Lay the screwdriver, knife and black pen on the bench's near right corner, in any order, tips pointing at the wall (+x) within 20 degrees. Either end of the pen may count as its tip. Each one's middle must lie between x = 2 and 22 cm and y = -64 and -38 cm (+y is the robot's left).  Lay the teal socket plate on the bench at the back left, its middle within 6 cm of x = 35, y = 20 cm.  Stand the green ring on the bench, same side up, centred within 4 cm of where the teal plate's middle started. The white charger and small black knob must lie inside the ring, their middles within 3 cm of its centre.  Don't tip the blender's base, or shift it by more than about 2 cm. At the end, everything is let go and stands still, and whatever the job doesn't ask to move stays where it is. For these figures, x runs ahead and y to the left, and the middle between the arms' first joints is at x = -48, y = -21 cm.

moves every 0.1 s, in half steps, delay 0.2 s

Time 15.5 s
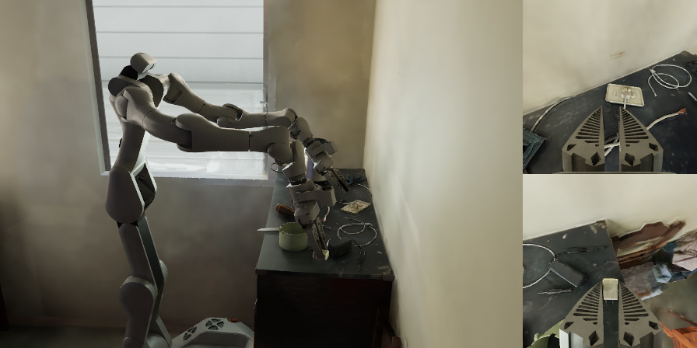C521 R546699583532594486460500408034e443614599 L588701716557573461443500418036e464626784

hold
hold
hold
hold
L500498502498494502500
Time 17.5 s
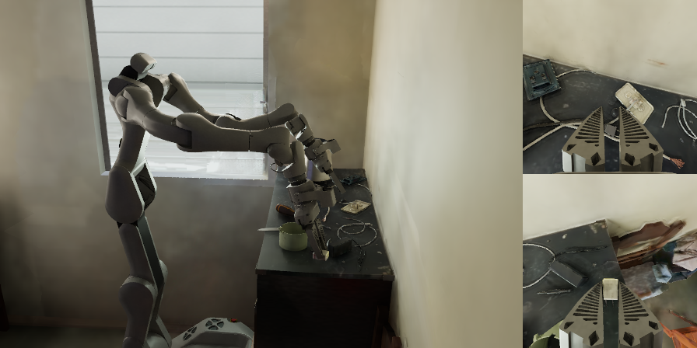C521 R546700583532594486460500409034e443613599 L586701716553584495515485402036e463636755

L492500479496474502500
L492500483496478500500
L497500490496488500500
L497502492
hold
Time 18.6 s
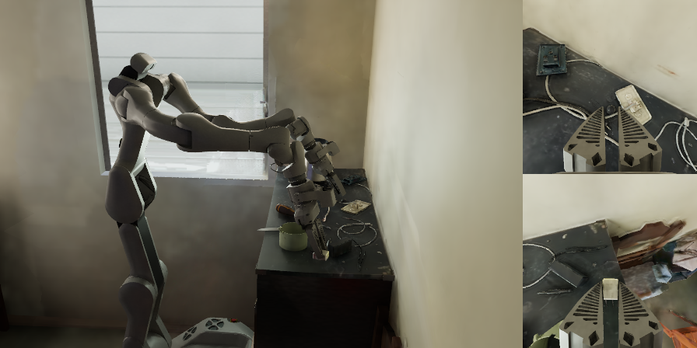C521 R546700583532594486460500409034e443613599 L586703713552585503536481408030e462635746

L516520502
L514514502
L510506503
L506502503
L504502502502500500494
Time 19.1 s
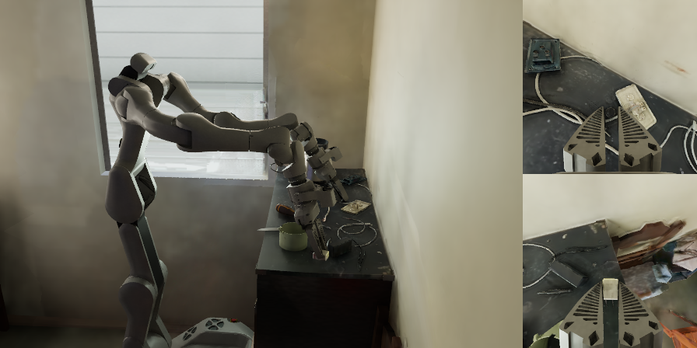C521 R546700583532594486460500409034e443613599 L588707713552585503536481409030e464632748

L502502500502500500494
L502498500500500498480
L502498500500500498483
L500494498500502500493e503496508
L496490496e505494506
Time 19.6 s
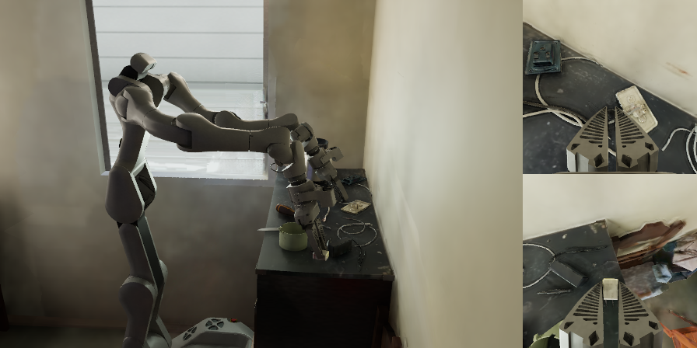C521 R546700583532594486460500409034e443613599 L589707713553585504536481409006e465631748

L499470506
L500450500
L500464496
L499486494
L498500496
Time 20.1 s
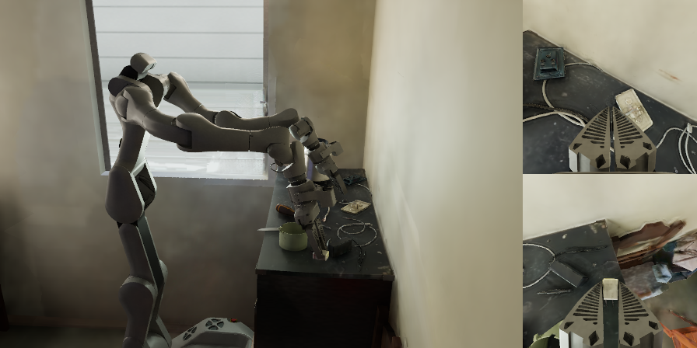C521 R546700583532594486460500409034e443613599 L589700714553585504536482408004e465631748

L498502496
L498504496
L498502496
L498502496
hold
hold
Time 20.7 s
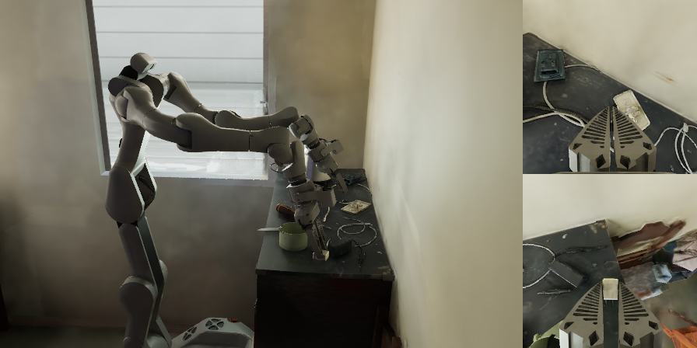C521 R546700583532594486460500409034e443613599 L589700713552585503535482408004e465630748

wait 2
L498504498498496500527
L500512496498492502527
L502518498498490502514
L504514500498492500500
L504508502500492498500
L502506502
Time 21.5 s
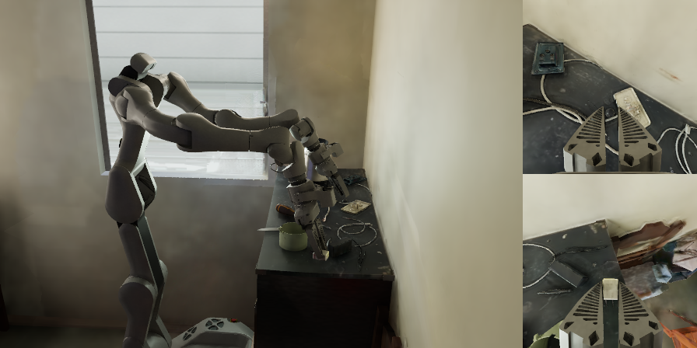C521 R546700583532594486460500409034e443613599 L588703712551586504540481411029e466630747

L502512502
L503516506
L505512506500498500500
L507508507
L507506505
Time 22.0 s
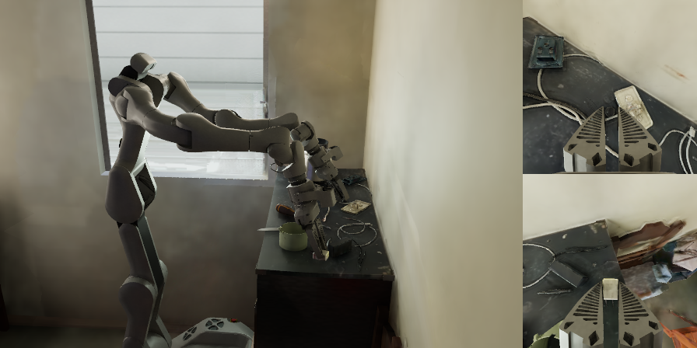C521 R546700583532594486460500409034e443613599 L588707711551586505542480412029e466629747

L509504507
L509502507
L509498507
L507498507
L505498507
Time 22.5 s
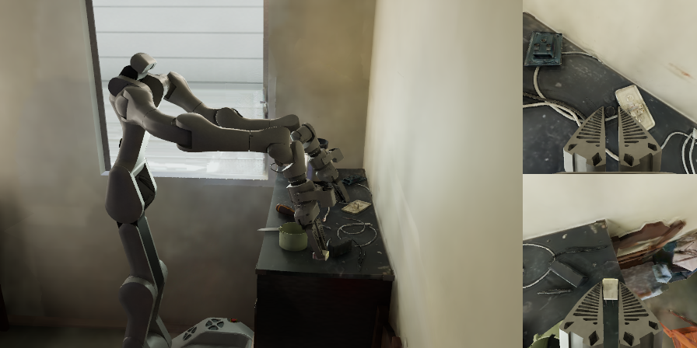C521 R546700583532594486460500409034e443613599 L589708711551586504543480412029e467628747

L503498508
L505498507
L503502508
L502498504
L504500502
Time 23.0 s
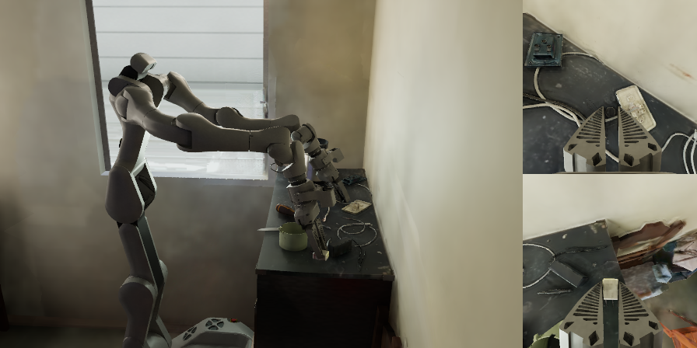C521 R546700583532594486460500409034e443613599 L589708712551586505543480412029e467627748

L504506502
L506506501
L500500500
L500500500
L498502498
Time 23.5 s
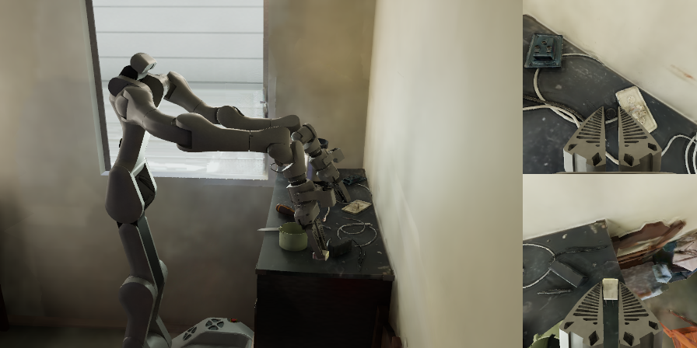C521 R546700583532594486460500409034e443613599 L590708712551586505543480412030e468626748

hold
hold
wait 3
L498500498
L500504500
L500508500
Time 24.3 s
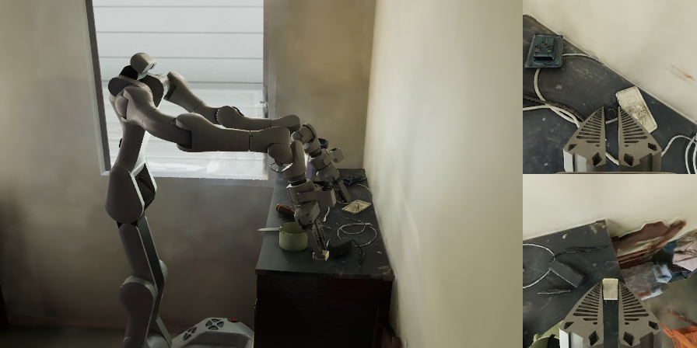C521 R546700583532594486460500409034e443613599 L590708712551586506543480412030e468626748

L502506500
L500504502
hold
L500510500500500500477
L502506500500500500477
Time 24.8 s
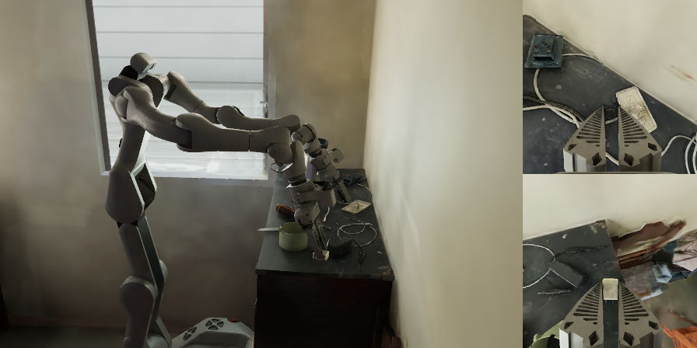C521 R546700583532594486460500409034e443613599 L590709712551586505543480412030e468625748

L500502500500500500487e504492504
L498500502500500500487
L499502508500498500487
L498502504
L500504500
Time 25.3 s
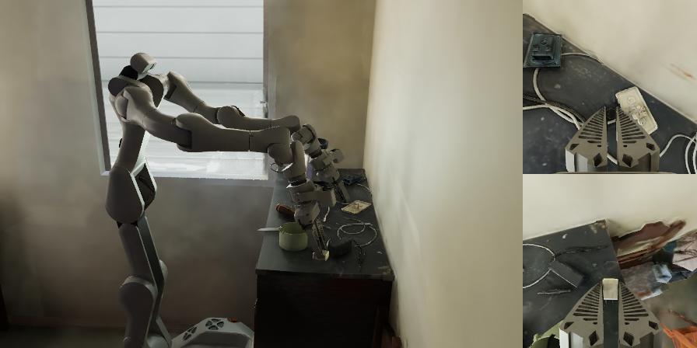C521 R546700583532594486460500409034e443613599 L590709712551586506543480412020e468625748

L502508500
L502506500
L500500500
L500500500
hold
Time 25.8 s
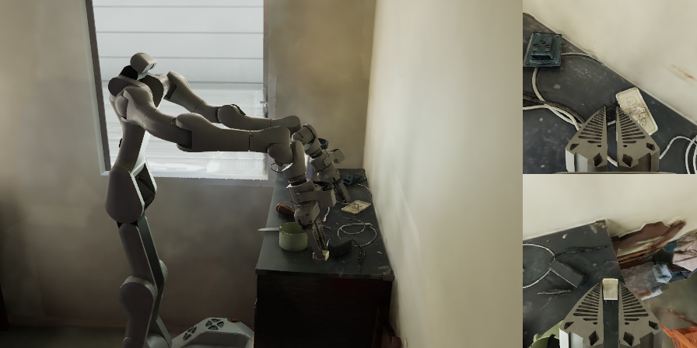C521 R546700583532594486460500409034e443613599 L591709712551586505543480412020e469623749

hold
hold
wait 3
R500486504500496502490 L500486502
R499472508500494502490 L498472502
R499464526500490502490 L492464501497510490490e456584505
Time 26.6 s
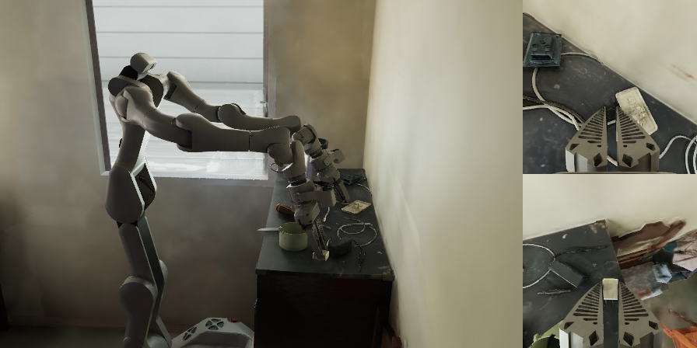C521 R546699583532594486460500408034e443613599 L591708712551586506543480412020e467626749

R497462543500488502490 L486462498496520480490
R497466559500488502490 L471470507500532484490e437606533
R497470565500488500490 L461476514501538490490
R498478569500486500490 L468474518503540494490
R500484568500486500490e502480496 L470476520505540493490
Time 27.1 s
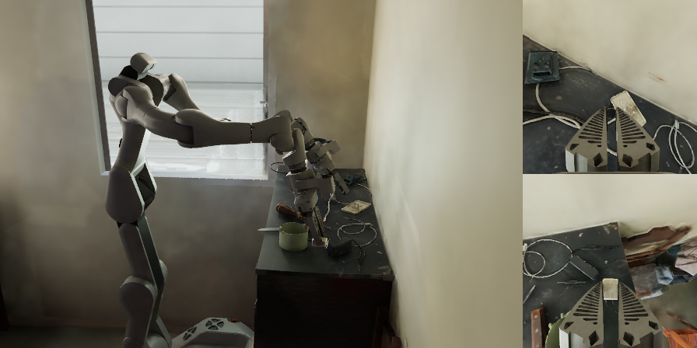C521 R545691595531594489469499405034e444610599 L588697712561579493522475406020e459641755

R500488572500486502490e504476498 L468476522503538494490
R506480572500486500490 L467478526503538494490
R504484574500486498490 L463480528505540493490e492482610
R498494573500486500490 L461480533505538491490e489468620
R496500573500486502490 L461482549507536491490
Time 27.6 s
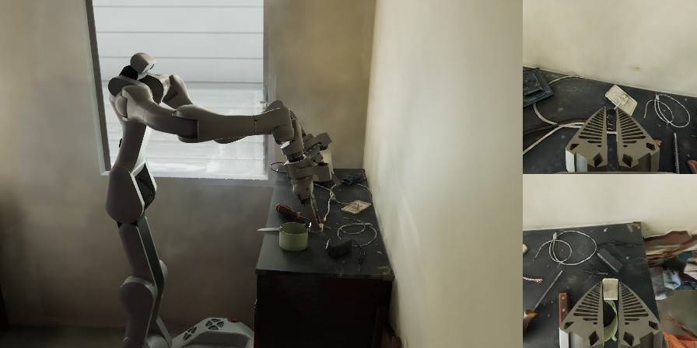C521 R545688613531595494481500402034e445607599 L578690713559576471485476404020e455642774

R496502575500486502490e511480509 L459484547505536489490
R495502577500486500490e511476509 L457484543503536490490
R507486578500486496490 L455486547505536489490e466426609
R503494576500486500490 L455488547503536488490e463422597
R496504575500486502490 L459482551500534486490
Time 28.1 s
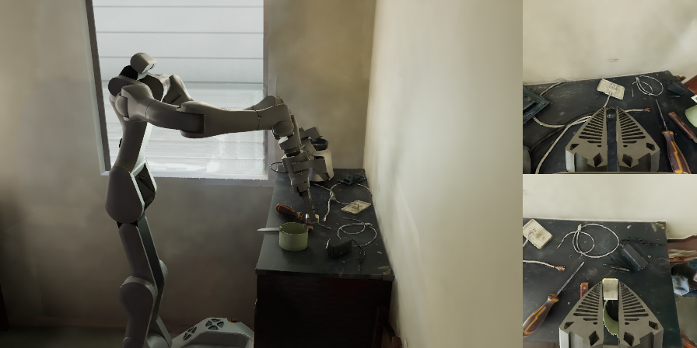C521 R544688631532595498493500400034e447604601 L565687719551572453450480415020e450631800

R496506575500486500490e516482518 L455490547500534486490
R494508575500486500490e516480518 L448496540500536486490
R503494578500486498490 L446502538498538486490
R501500578500486498490 L444506537496536486490
R497508577500486500490 L446512536494534485490
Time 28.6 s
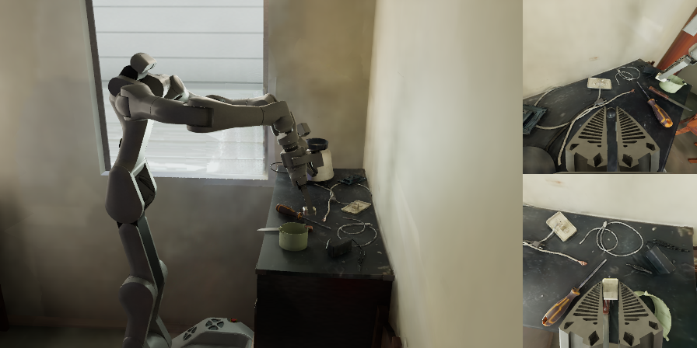C521 R543689652531595502506500400034e452602608 L550684729540564434421488440020e440618816

R496510575500486500490 L444516535494536485490
R496512575500486500490e518488532 L443524533492536485490
R494512575500486500490e518486534 L449524530490534483490
R501502576502486498490 L456526523490530485490
R501506576502486498490 L462526516490526487490
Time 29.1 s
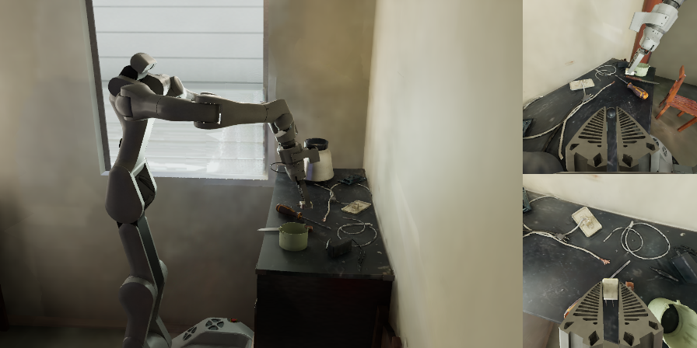C521 R542692668531595505517500401034e456602615 L537688737526555421406496466020e437617819

R498512573500486498490 L473518511491520493490
R496514575500486500490 L483512506494516497490
R497516577500486500490 L494502501496508498490
R492516575500484500490 L502496496
R490518576500484500490 L502494496e510482501
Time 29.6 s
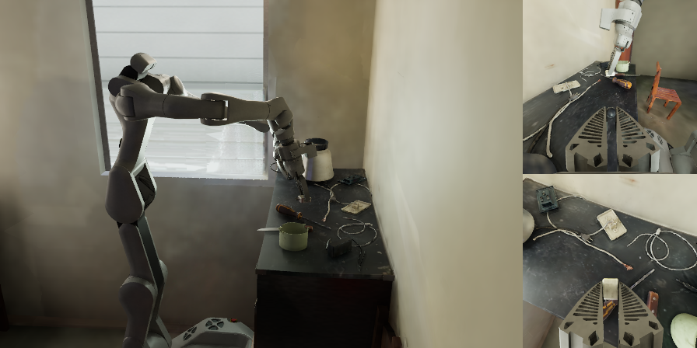C521 R542694688531595510529500404034e460602626 L529693741515550415402500482020e441621815

R492518575500486498490 L502496496e510478501
R492522575500486498490 L513486505
R494522571500486500490 L510488501
R495514547500490500490
R492518533500492500490
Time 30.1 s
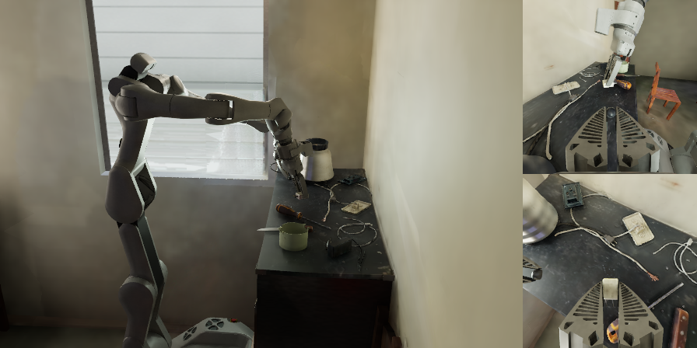C521 R541698706531594514540501408034e462605637 L529692740515549414402500482020e442620815

R493520531500492500490
R493520531498494500490 L504496502e508482501
R495516523498496500490 Le510480501
R495518513 L509490505
R497520506500496500490
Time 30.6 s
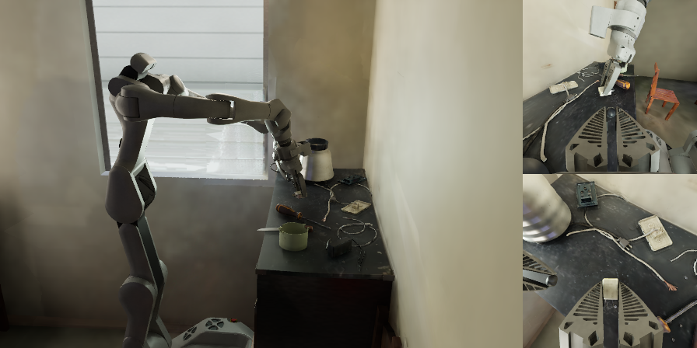C521 R541701713531594516544500410034e462606643 L529692740515549414402500482020e443619815

R496520504 L496504498
R496516504 L496504500
R498514504 L498502500
R500516502 L500498498
R500516500 Le508486499
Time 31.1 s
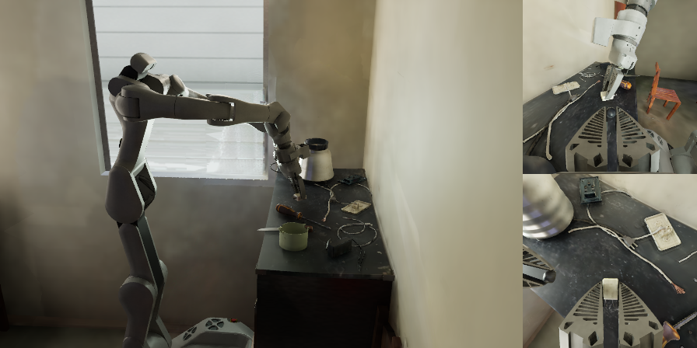C521 R540704714531594516546500411034e462608645 L529692740515549414402500482020e443617815

R498514500 L500500500e510484499
R500508500498498500516 L508492503
R500504500498498500516
R498504498498498500513 L496506500
R498502496 L496506500
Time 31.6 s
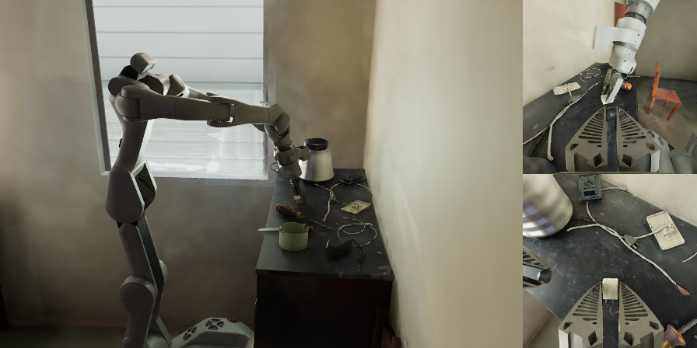C521 R541706714531594516546500411047e461609646 L530692740516549414402500482020e444615815

R498502496
Re498510500
Re498510500
hold
hold
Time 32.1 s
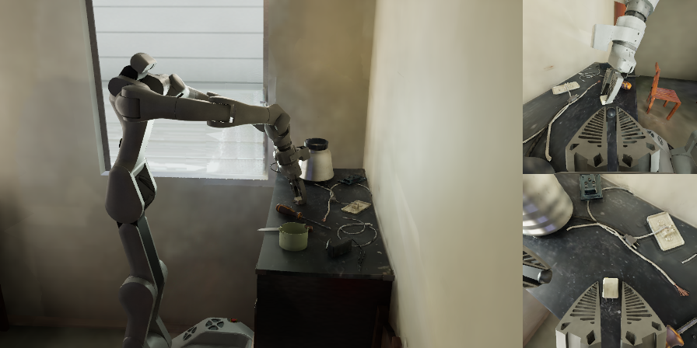C521 R540707714530594516547500412049e461610646 L529692740515549414402500482020e444615815

hold
hold
hold
hold
hold
R500486500 L501504492506496501490
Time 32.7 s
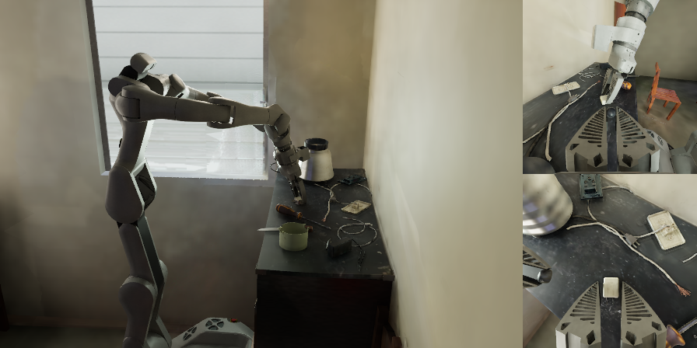C521 R540707714531594516547500412049e461609646 L529692740515549414402500482020e444614816

R500472498 L502506482513492505490
R497454492500502502500 L497516474521490510490
R496444484 L499520470525486511490
R494444468 L502518464527482509490
R491446457500502502500 L501520460529480511490
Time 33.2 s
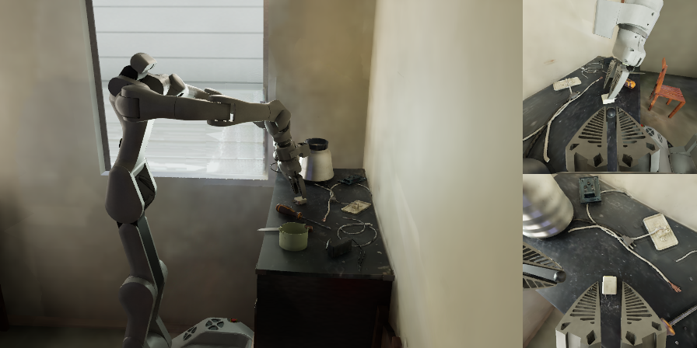C521 R540699712530594515546500411049e462607642 L531694735520560422404498474020e442610818

R488454445500502502496 L499518460529480509490
R487460439 L501516460529480507490
R487470435500502502495 L500512462523482505490
R486474433e487490441 L502504464517486504490
R484480433500502502500 L500500480508494503490
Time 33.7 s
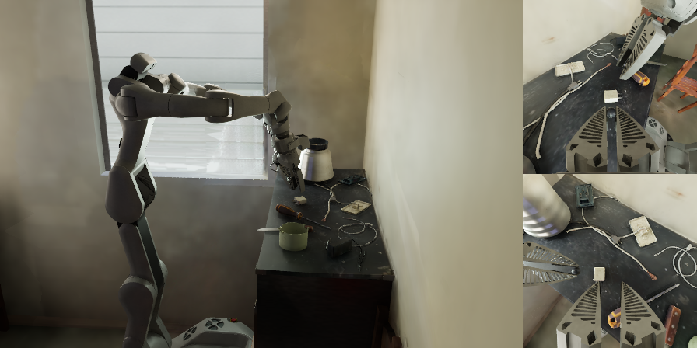C521 R536690698529595514545500410044e461601630 L532700725528578444410500455020e442606819

R482488432498502502500 L499496490
R482490432498502502495 Le498510498
R482490432500502502495 Le498512498
R482494432500504502495 L492510499
R482496432 L494508501
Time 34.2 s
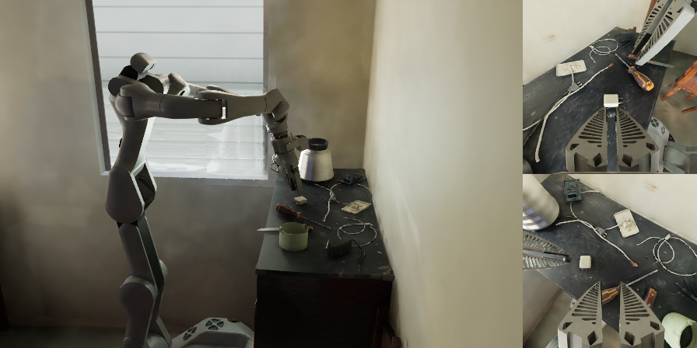C521 R532686679527595513543500410038e456599615 L533699722529580447412501453020e444607817

R482498432
R482498434500502502500e473486453
R482500434e473486459
R484500429
R480506430498502502500
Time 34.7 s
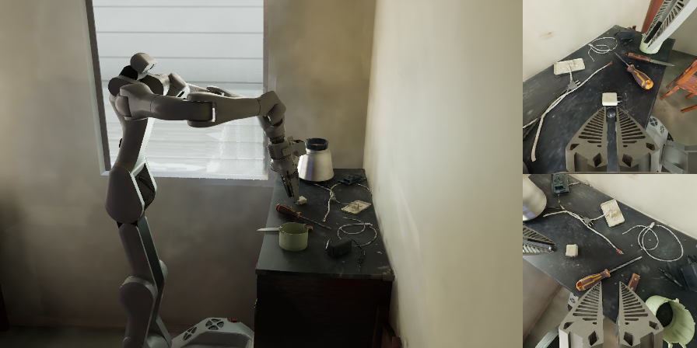C521 R528686662527596512541500409036e449598603 L533700722528580448412501453020e444608817

R480508432
R480508434500502502500
R481508438
R486504463e482488482
R486506469500502504500e486484485
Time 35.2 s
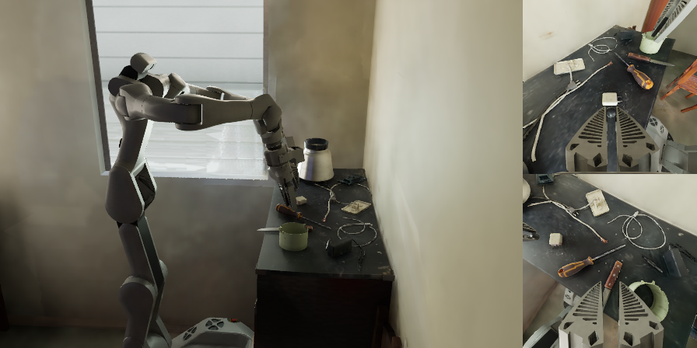C521 R524688645526596511540499408036e442598595 L533700722528580448412501453020e444608817

R494500466
R496502464
R489506473
R490506481
R490506485e491484491
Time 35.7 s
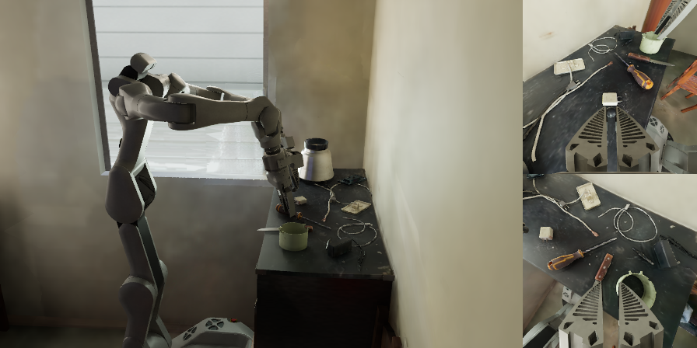C521 R523689638525596510539499408036e438596591 L533700722528580448412501453020e444608817

R491504489e493480493
R503494492
R503496494
R497502492
R495504493
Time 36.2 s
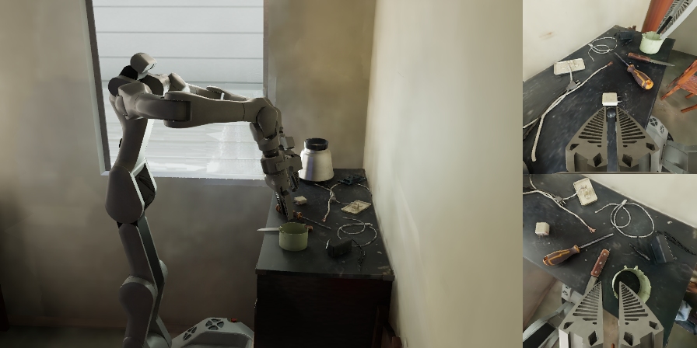C521 R521690634525596510539500408036e436594589 L533700722528580448412501453020e444608817

R495504491500502502500e498484496
R496504496e500482500
R507492507
R503496508
R499500506
